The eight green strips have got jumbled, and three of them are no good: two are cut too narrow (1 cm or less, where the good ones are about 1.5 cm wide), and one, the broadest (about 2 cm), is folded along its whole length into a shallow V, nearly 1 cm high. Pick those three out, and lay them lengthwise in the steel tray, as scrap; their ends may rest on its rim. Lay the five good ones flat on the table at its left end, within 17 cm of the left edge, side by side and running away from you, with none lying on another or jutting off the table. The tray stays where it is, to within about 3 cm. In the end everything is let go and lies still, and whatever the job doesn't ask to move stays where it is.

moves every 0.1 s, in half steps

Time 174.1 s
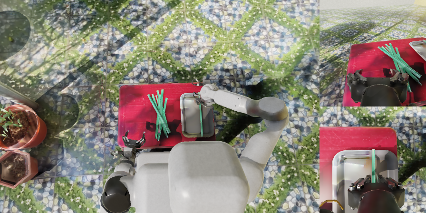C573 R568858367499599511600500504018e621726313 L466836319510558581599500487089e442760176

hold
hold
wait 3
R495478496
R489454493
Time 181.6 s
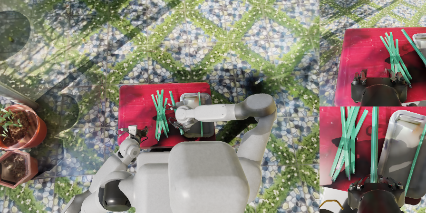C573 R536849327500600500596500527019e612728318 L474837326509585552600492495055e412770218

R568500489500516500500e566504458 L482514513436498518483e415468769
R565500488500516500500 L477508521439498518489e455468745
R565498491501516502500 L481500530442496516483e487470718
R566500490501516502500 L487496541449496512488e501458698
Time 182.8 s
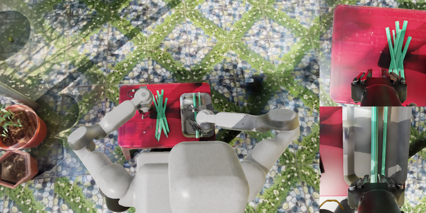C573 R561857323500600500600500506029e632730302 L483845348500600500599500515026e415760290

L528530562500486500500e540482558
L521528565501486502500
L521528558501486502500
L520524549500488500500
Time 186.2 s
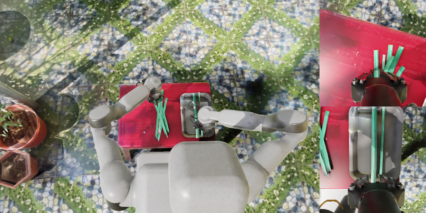C573 R561843324500600500600500506029e636724299 L493862370500600500595500532013e435752311

L500504496500500500493
L500502496500500500495
L500502496498500501495
L499480498498500501504
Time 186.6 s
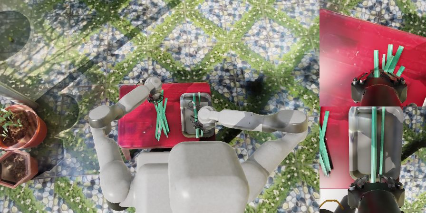C573 R561843324500600500600500506029e636724299 L493862370500600500595500532013e435752311

L499462498
L501462506
L503462510
L501464506
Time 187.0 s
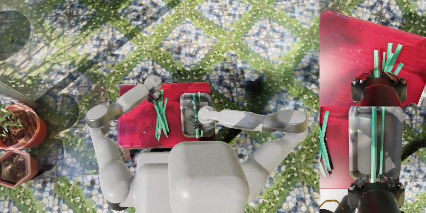C573 R561843324500600500600500506029e636724299 L493856368499600498595502532013e433750311

L502464511
L502470511
L501474506
L501476506
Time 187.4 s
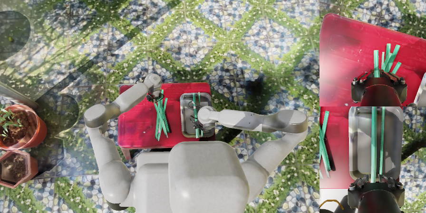C573 R561843324500600500600500506029e636724299 L493852369499600499595501532013e431748312

L501478506
L501478509
L500478507
L500484507
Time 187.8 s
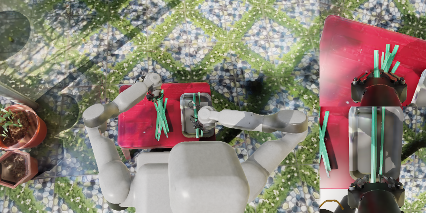C573 R561843324500600500600500506029e636724299 L493849369499600499595501532013e431747312

L501490506
L501492506
L501492506
L501492506
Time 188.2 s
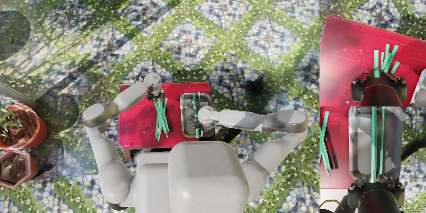C573 R561843324500600500600500506029e636724299 L493848369499600499595501532013e430747312

L500494504
L499498503
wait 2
L474500504500504500500
L448502503500508500500
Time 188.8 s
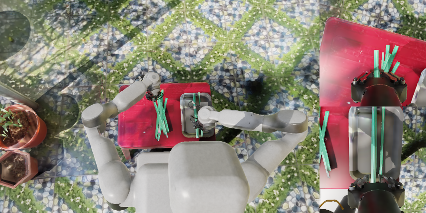C573 R561843324500600500600500506029e636724299 L490848370500600499595501530013e429746311

L430502505501510502500
L431504502500510500500
L434504503500510500500
L429504503500510500500
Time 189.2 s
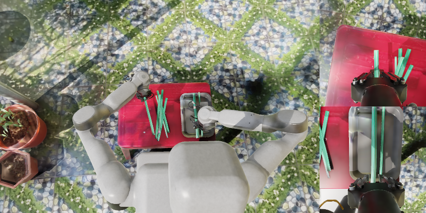C573 R561843324500600500600500506029e636724299 L476848371500600500597501523013e421743308

L431504502500512500500
L428504501501510502500
L431504502500510500500e470464493
L433504501500510500500e476424515
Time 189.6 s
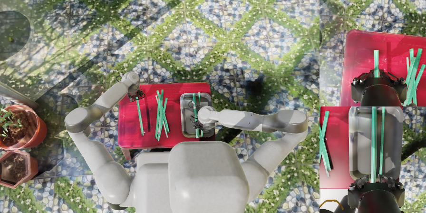C573 R561843324500600500600500506029e636724299 L464849371501600500599499515013e415738305

L423504504499510503500
L416504504499512505500
L413506504500510507500
L418508503501510506500
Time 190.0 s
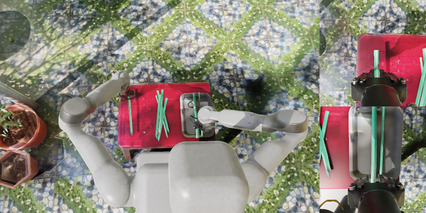C573 R561843324500600500600500506029e636724299 L450850372501600500600499508013e414720311

L449508501499508503500e517452520
L462518500498506504500e520476518
L472524503
L468530498499504503500
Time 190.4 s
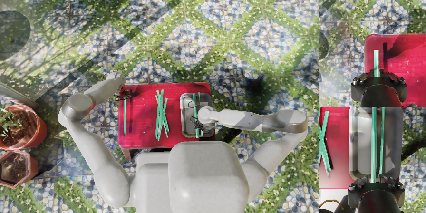C573 R561843324500600500600500506029e636724299 L444852373500600500600500505013e417716313

L476524496
L490524495
L496522498e524496516
L500522496e526494519
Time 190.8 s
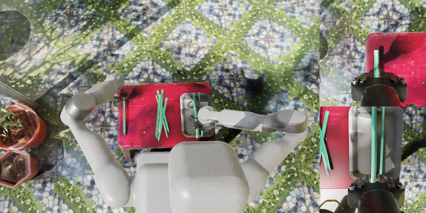C573 R561843324500600500600500506029e636724299 L442857372500600500600500504013e420717315

L492516498
L494514501
L497518499
L500516496e519498512
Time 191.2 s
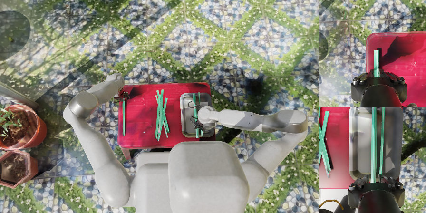C573 R561843324500600500600500506029e636724299 L441860373500600500600500504013e422717316

L498510497500500500514e520490514
L495504499501502502512
L495502499501500502509
L501502497
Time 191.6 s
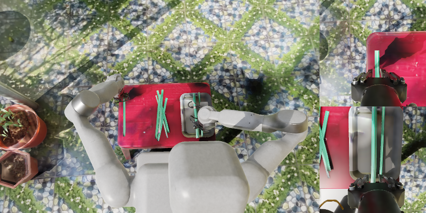C573 R561843324500600500600500506029e636724299 L440861373499600501600501504023e424716318

hold
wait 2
L510478497
L517454494
L540458490499502498500
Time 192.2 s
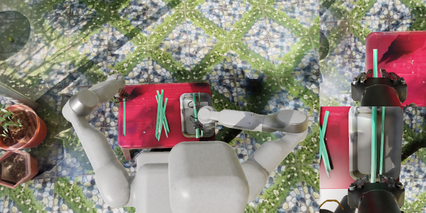C573 R561843324500600500600500506029e636724299 L443856372499600500600501504023e423712317

L557478482499504498500
L571496474
L573500474500504500500
L573500477500506500500
